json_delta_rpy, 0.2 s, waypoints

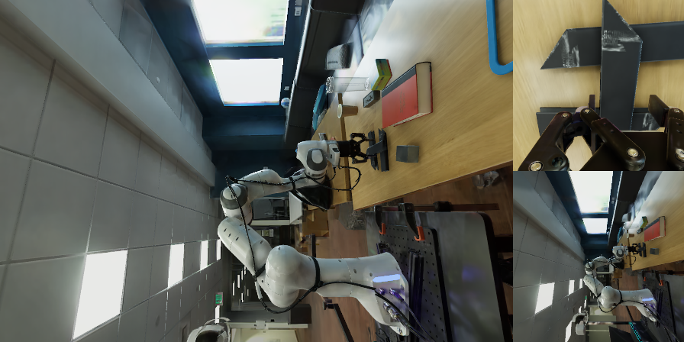R 491 282 31, 1 -3 -100, 100 -3 1, 69. Camera 193 -828 516, 18 98 4, 0 4 -100

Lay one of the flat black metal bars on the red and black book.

{"arm": {"position": {"x": -6.0, "y": 0.0, "z": 1.1}, "rotation": {"roll": 1.3, "pitch": 0.9, "yaw": -0.5}}}
